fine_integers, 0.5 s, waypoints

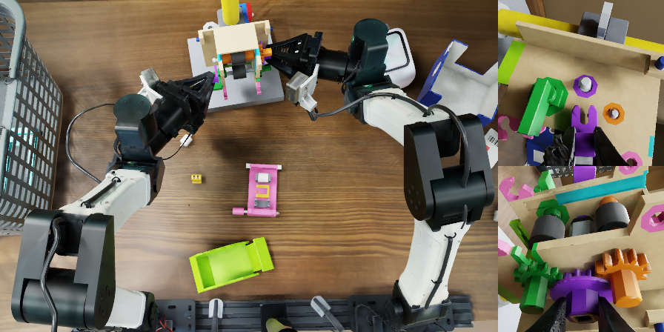R 489 -12 181, 28 95 -10, 21 4 98, 23. L 430 113 189, 78 -60 -17, 25 4 97, 11. Camera 44 41 903, 29 0 -96, -2 -100 0
48934,-1153,18071,5411,22199,20612,2261,42990,11309,18934,15137,9249,5328,1122

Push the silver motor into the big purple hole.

49067,-763,18069,5647,22601,20660,0,43004,11309,18954,15139,9242,5333,0
